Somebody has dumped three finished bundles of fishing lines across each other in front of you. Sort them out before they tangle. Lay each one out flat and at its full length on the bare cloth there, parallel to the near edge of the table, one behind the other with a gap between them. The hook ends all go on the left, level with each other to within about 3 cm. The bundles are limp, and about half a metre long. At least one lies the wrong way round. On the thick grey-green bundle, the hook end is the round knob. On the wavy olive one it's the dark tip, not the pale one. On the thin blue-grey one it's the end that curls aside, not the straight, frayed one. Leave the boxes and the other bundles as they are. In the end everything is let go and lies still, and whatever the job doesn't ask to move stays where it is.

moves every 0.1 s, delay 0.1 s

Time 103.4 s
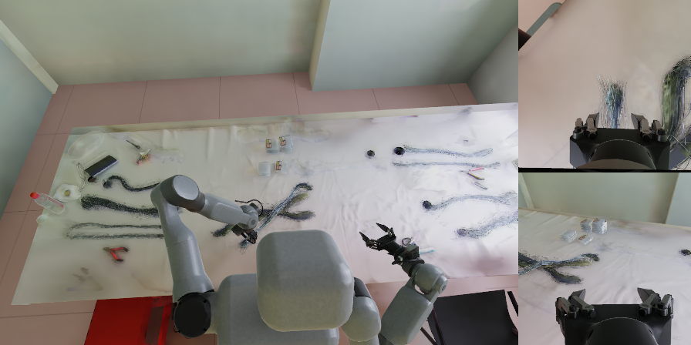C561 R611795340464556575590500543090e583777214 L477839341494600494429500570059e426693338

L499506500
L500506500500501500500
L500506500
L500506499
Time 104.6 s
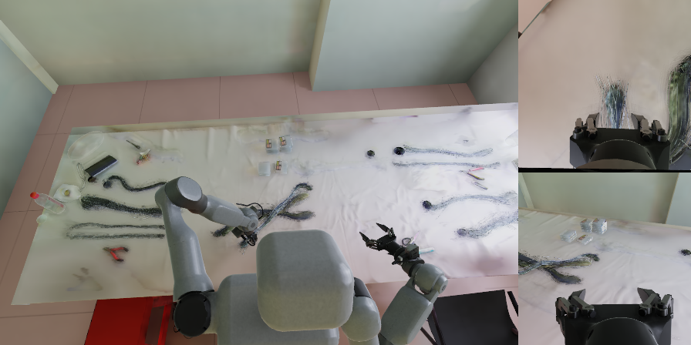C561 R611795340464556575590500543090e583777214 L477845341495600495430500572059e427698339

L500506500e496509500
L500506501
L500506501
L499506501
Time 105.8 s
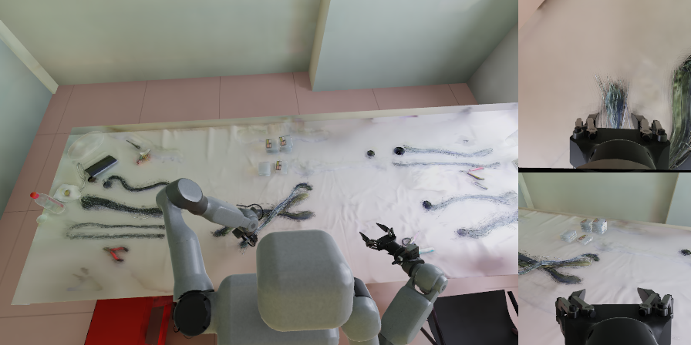C561 R611795340464556575590500543090e583777214 L477848341495600495431500572059e427702339

L500499500500500500460
L500499500500500500460
L500499500500500500472
L500500500500500500478
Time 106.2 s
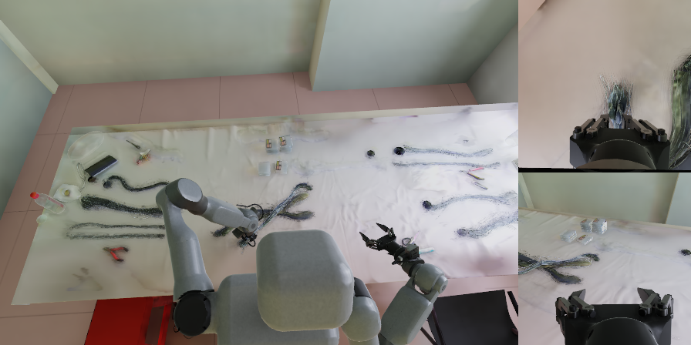C561 R611795340464556575590500543090e583777214 L477848341495600495431500572023e427701339

L499500500500500500478
L499500500500500500478
L500476501
L501451501
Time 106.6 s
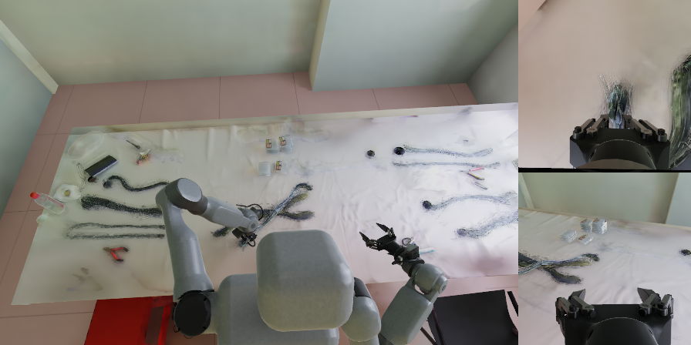C561 R611795340464556575590500543090e583777214 L476846340495600494430500572023e426699339

L511441512504500497490
L518445517506500495490
L521448522507500494490
L522449524507500494490
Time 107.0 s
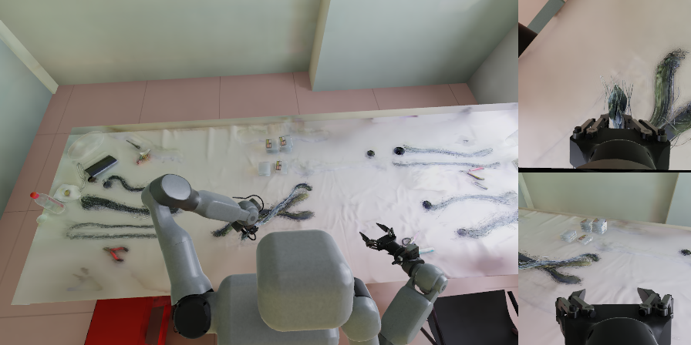C561 R611795340464556575590500543090e583777214 L481825346499600500430499571023e422684335

L522450525507499494490e500462486
L523450525508499494490e502462485
L522449526508500495490
L523449525508499494490
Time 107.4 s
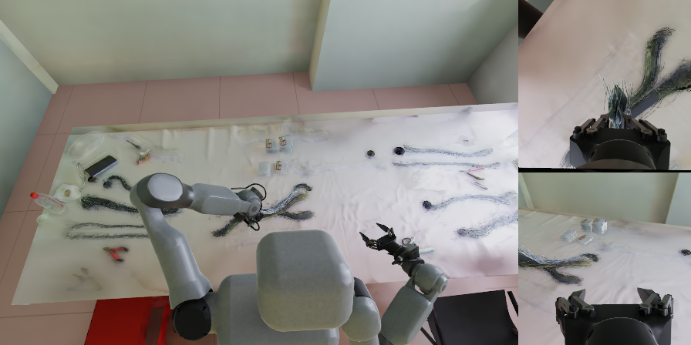C561 R611795340464556575590500543090e583777214 L489804356507599510429498570023e420670329

L523449526508499493490
L522449525507499494490
L513469515504499496490e504481489
L505488508e505489495
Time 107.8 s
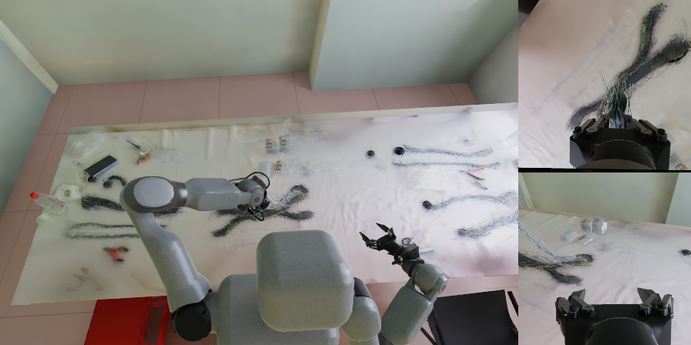C561 R611795340464556575590500543090e583777214 L498785365515597520428497569023e419661323

L498501501
hold
hold
hold
L510479510503500498490
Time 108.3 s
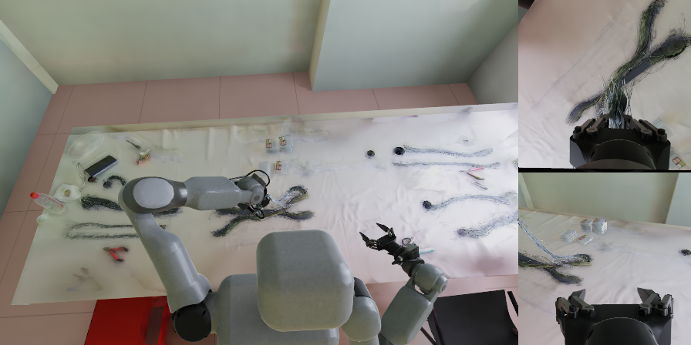C561 R611795340464556575590500543090e583777214 L498784367515597521427497568023e420658321

L519459519506499495490
L524446527508498494490
L522447526508498494490e504478483
L522446527508498493490e505479483
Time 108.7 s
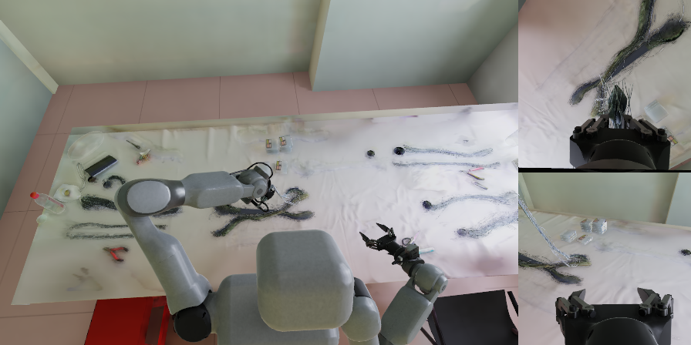C561 R611795340464556575590500543090e583777214 L505769373520594528426496567023e420653318

L522446526507498493490
L520446526506496494490
L519445524506495494490
L506455514501490496490
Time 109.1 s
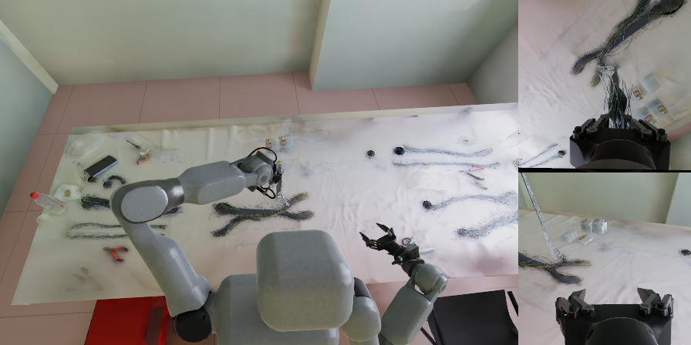C561 R611795340464556575590500543090e583777214 L513748383527589537423497563023e422646312

L493466503495485498490
L486477497493483501490
L483484495493483502490
L481489493493484502490
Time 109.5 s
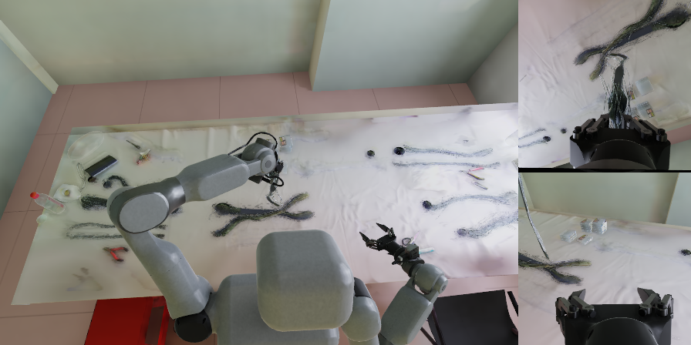C561 R611795340464556575590500543090e583777214 L511736382521591535411503545023e426639306

L480491493494486502490
L485493496496489502490e496499497
L488494497498492501490e491505503
L492496496498494500490
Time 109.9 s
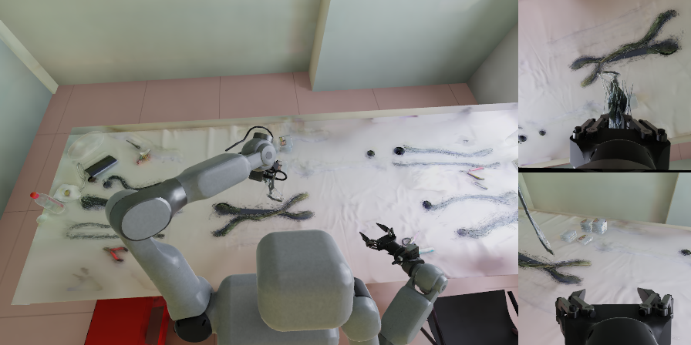C561 R611795340464556575590500543090e583777214 L504733379512595530404503528023e428636302

L492497496498495500490
L493498497499495501490e492505503
L493498498499496501490e489509507
L497499496498497499490
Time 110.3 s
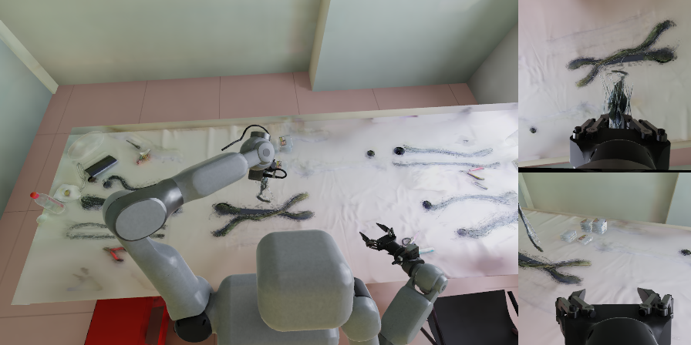C561 R611795340464556575590500543090e583777214 L500732378509595529402503520023e426637302

L496499497499497500490
L495499498499497500490
L495499497499497500490e490508505
L496499499e491508507
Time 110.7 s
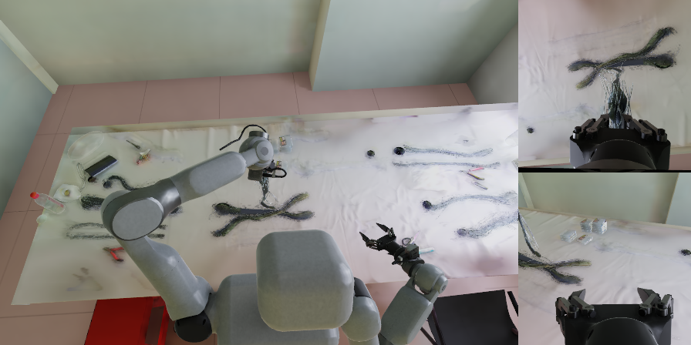C561 R611795340464556575590500543090e583777214 L499732376508596527401504516023e424638303

hold
hold
hold
hold
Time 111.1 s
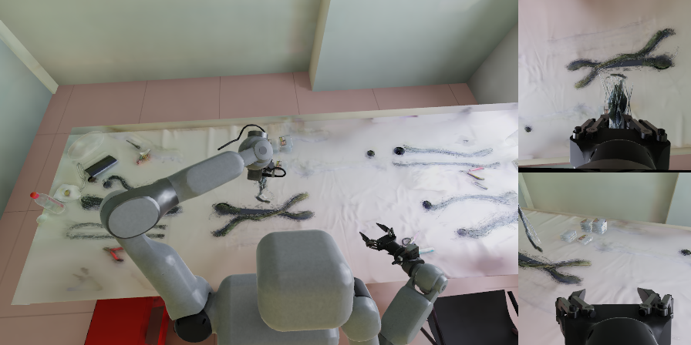C561 R611795340464556575590500543090e583777214 L498731376508596527401504515023e422640304

hold
hold
hold
hold
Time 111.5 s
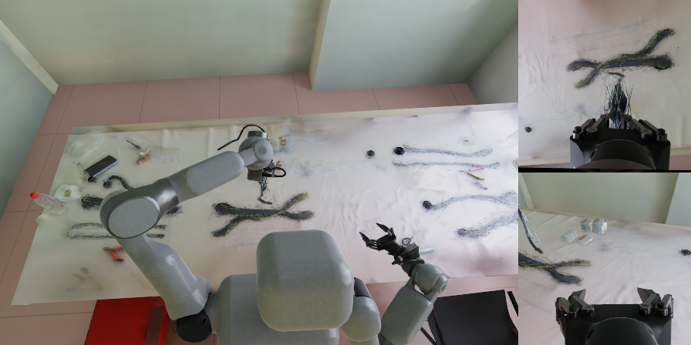C561 R611795340464556575590500543090e583777214 L498732376508596527401504515023e422640304

hold
hold
hold
hold
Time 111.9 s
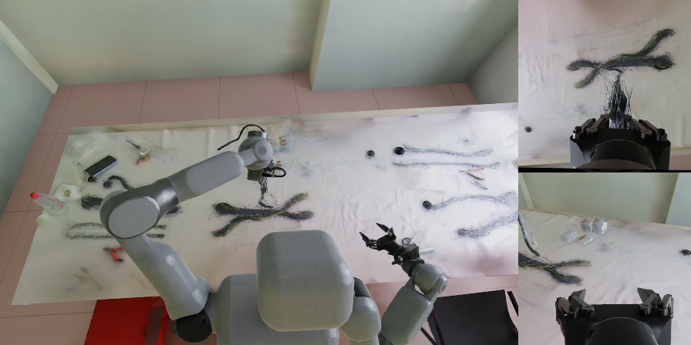C561 R611795340464556575590500543090e583777214 L498732376508596527401504515023e422640304

hold
hold
hold
hold
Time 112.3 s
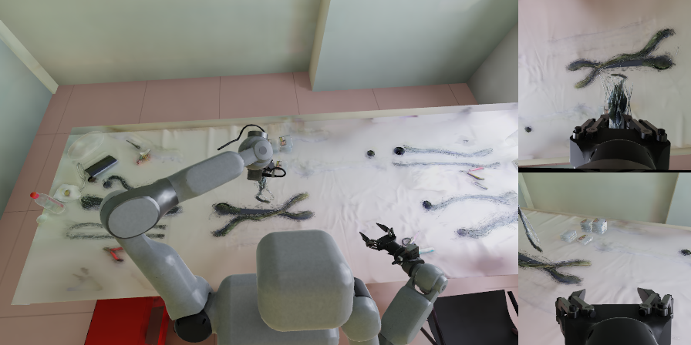C561 R611795340464556575590500543090e583777214 L498732376508596527401504515023e422640304

hold
hold
hold
hold
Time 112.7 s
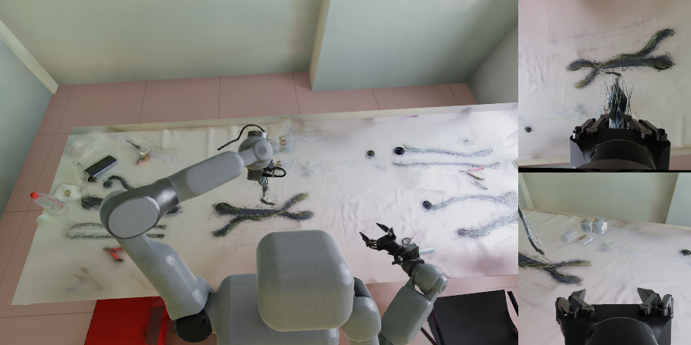C561 R611795340464556575590500543090e583777214 L498732376508596527401504515023e422640304

hold
hold
hold
hold
